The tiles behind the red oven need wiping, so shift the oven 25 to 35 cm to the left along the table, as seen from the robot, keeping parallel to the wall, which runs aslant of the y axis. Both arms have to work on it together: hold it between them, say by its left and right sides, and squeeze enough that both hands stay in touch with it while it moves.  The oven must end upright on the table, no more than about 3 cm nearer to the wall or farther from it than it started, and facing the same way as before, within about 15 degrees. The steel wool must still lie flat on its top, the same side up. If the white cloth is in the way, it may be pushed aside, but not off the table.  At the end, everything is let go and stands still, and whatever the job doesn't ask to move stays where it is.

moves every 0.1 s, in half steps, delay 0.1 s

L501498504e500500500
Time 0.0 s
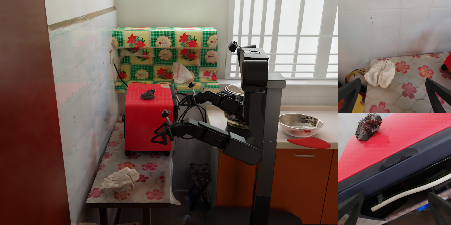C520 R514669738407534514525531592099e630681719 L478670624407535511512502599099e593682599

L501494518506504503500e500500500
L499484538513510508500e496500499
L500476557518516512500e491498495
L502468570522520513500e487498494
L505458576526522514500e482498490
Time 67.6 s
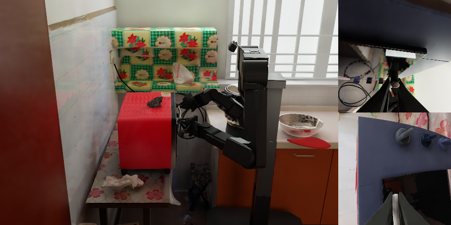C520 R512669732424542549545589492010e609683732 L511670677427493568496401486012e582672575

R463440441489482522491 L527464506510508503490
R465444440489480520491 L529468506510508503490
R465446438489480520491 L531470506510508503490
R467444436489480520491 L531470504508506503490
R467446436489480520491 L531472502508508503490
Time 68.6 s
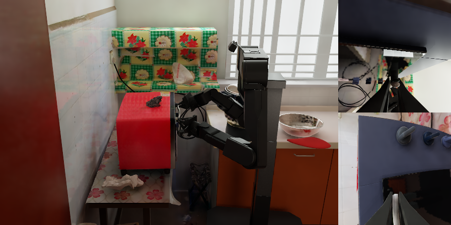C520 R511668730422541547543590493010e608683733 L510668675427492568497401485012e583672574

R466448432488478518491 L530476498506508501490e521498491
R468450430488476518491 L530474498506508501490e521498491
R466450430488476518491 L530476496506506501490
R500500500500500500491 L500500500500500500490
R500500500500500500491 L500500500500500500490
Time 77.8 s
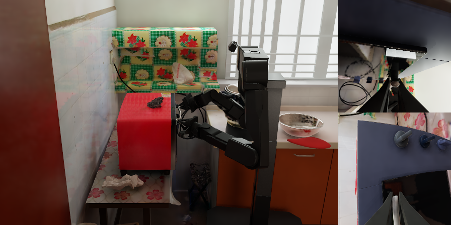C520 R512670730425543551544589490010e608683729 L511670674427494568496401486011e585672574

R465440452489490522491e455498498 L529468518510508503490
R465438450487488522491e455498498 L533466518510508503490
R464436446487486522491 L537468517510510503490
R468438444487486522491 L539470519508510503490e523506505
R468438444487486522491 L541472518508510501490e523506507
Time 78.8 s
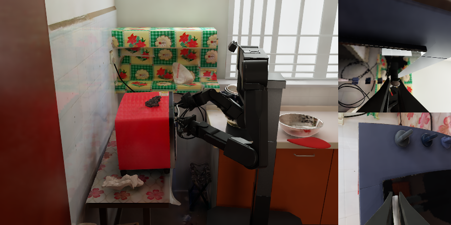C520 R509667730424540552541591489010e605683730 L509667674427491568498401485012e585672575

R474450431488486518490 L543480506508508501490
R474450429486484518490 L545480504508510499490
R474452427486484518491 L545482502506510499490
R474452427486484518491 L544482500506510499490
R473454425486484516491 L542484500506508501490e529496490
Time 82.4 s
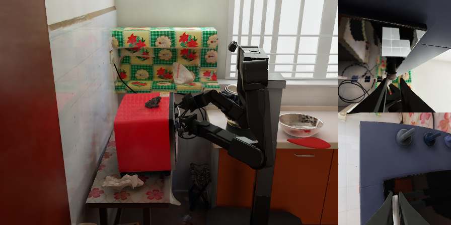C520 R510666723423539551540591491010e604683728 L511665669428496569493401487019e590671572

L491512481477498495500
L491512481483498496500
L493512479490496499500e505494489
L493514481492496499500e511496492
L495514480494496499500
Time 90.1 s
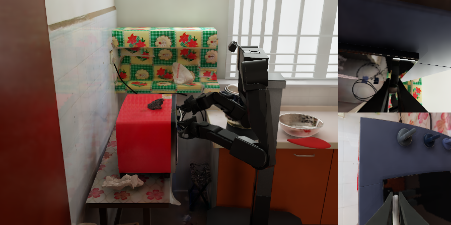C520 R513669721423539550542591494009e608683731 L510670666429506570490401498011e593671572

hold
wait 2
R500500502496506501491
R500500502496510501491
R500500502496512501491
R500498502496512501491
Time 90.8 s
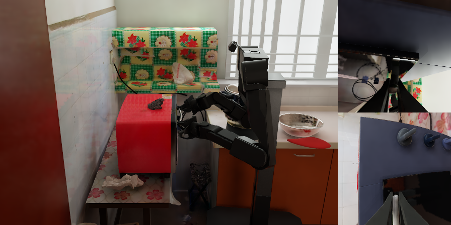C520 R513669721423539551542591493009e608683730 L510670666429506570490401498011e593671572

R493492493492506503491 L506500499
R486484484491502507491 L508496501502502500490
R481478476491498509491e473500498 L510496501
R475474469489496510491e467500499 L510494501
R471470466490494512491 L512492502502504500490
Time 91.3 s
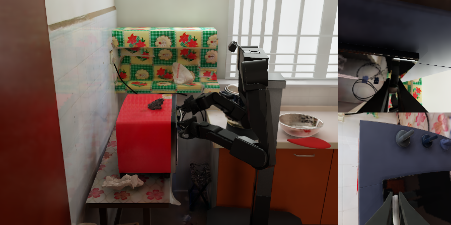C520 R513669721425540553542591491010e607684728 L510670666429506570489401498011e593671572

R466466458490490514491 L512490502
R463464455488488514491 L512488502
R461462451488488514491 L512486502
R461462451488488514491 L514486502e512500500
R459460449488488514491 L514484502504506501490e514502502
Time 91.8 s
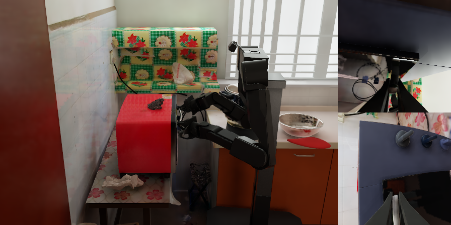C520 R513669721425540553541591491010e607684729 L510670666429506570489401498011e593671572

R460460447488488514491 L516486502504504501490
R462464447488488514491 L516490500
R464466446488488512491 L520494499
R464466442488488512491 L518494496
R463466441488488512491 L517494494
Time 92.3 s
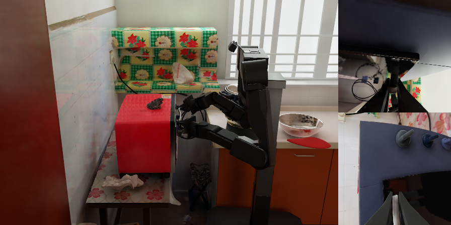C520 R512668720425539553540591491010e606684729 L509669665429505570490401498011e593672573

R463468439488488512491 L519496493
R463468439488488512491 L519496491
R465468436488488512491 L519496489
R465466436488488512491 L519498489
R500500500500500500491 L500500500500500500490
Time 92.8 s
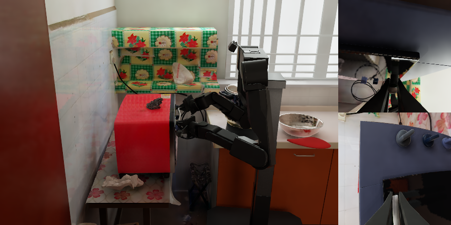C520 R512668719425539553540591491010e605684728 L509669664429505570490401497011e594672573

R500500500500500500491 L500500500
R501498508
R504498516 L504500499
R504498514 L504500499
R504498512 L504500499
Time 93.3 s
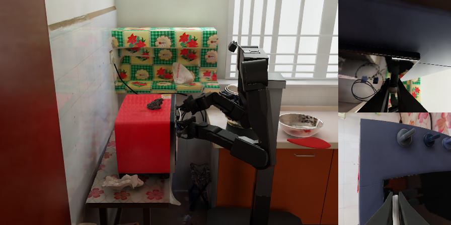C520 R512668719423538551541591493009e606683729 L509669664429505570490401497010e594672572

R504498512 L504500499
R504498512 L504500499
R508508511 L508504499
R512516510 L512510498
R516524512 L516514498
R514524510 L514514498
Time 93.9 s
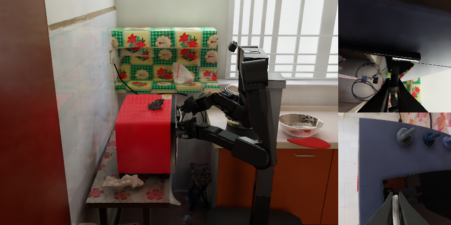C520 R513669719422538550540591492009e608683730 L510670664429505570490401497011e595671572

R511522509 L510510499
R509522509 L510508499
R509524509 L510508499
R509526509501504496491 L510508499
R509528509501504496491 L510508499
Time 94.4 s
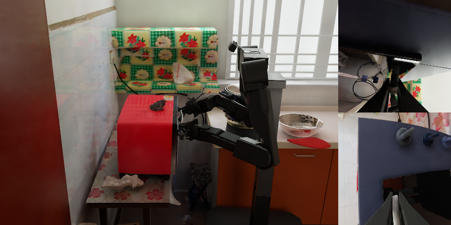C520 R515671719422537550538592491010e612683732 L512672664429505570490401497011e597671572

R509532509501504494491 L510510499
R509532509501504492491 L508508499
R509530509501504492491 L508506499
R509530509503504492491 L508508497
R509530509503504492491 L508508499
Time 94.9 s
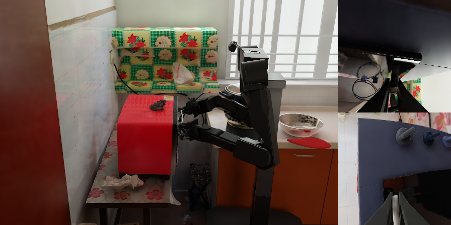C520 R515671719421536550536593491010e613683732 L512672664429504570491400496011e597671572

R510530511503504492491 L508508499
R510530511503504492491 L508508497
R510530511503504492491 L508506499
R510530511503504490491 L506506497
R510530511503504490491 L506506499
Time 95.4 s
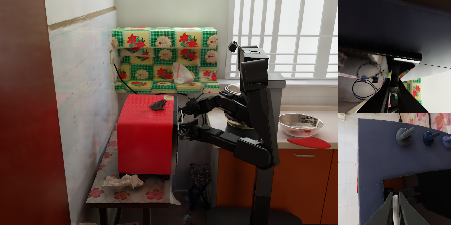C520 R515672719421536550536593490010e613683732 L512672664429503570492400496011e597671572

R509528509503504492491 L506506499
R509528509503504492491 L506506497
R509530509503504490491 L506506499
R509530509503504490491 L506506497
R506514511499504496528 L506502499500502498527
R504498514498502500528 L504500499500502498527
R506498515500504500523 L504500499500500500522
R504498518500508500506 L498494498
R507498519502512500500 L498496498
R506500517500514500500
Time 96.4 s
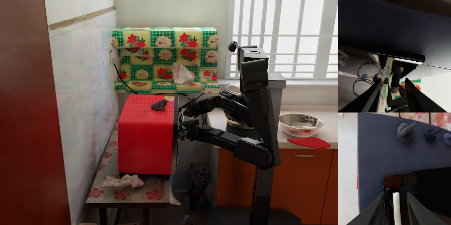C520 R515672719421536549537593490035e613683732 L513673664429504571491400496035e598671572

R514496510500514500500 L507496489
R523490503500514500500 L518496481
R530490496500512498500 L525496474
R531488492498508498500 L522498473
R531492490498506498500 L515494478
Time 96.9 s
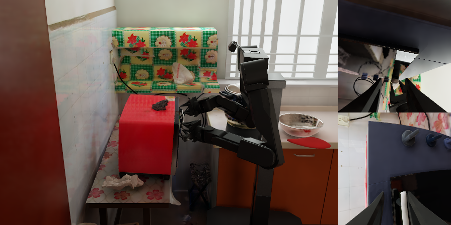C520 R517669719424535554535593489036e613683729 L516673662429504571490401496035e601669570

R529494492498506498500 L512494482
R525500494497506496500 L508494487
R526504498499506496500 L508494487
R526504498499506496500 L508492487
R528504496499506494500 L510496484
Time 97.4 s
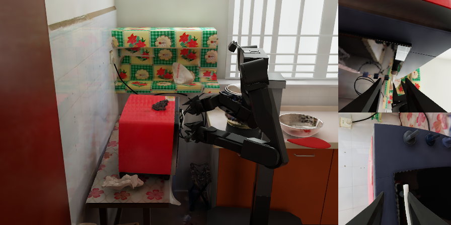C520 R519667717424534555533594488036e614684727 L519673659429504570491401496035e604667567

R528504496499506494500 L510494484
R522504497497504496500 L507496489
R518508501497504496500 L501494494
R517510504499504496500 L499494496
R517510504499504494500 L499494496
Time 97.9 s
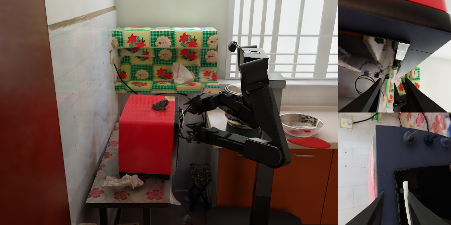C520 R521666716424534555533593488036e615684726 L521673657429504571490401496035e606666565

R517510504499506494500 L499494496
R517510504499506496500 L499494496
R510508501 L499496496
R506506501
R502502502
hold
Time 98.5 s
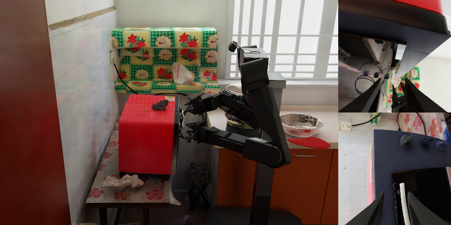C520 R523666716426535557534593487036e616684725 L520672657429504571491400497035e605665565

hold
hold
hold
hold
hold
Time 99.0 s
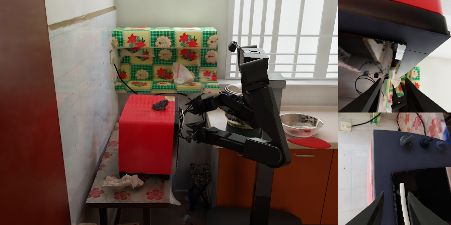C520 R523666716426535557534593487036e616684725 L520672657429504571491400497035e605665564

hold
hold
hold
hold
hold
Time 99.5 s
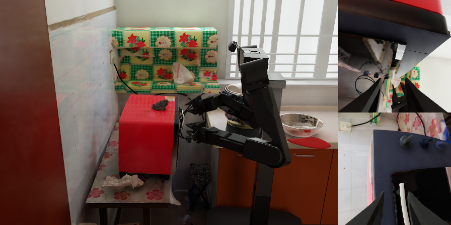C520 R523667716426535557534593487036e616684725 L520672657429504571491400497035e605665564

hold
hold
hold
hold
hold
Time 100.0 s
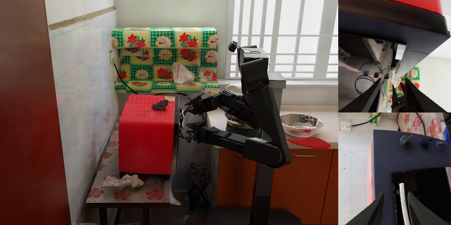C520 R523667716426535557534593487036e616684725 L520672657429504571491400497035e605665564

done
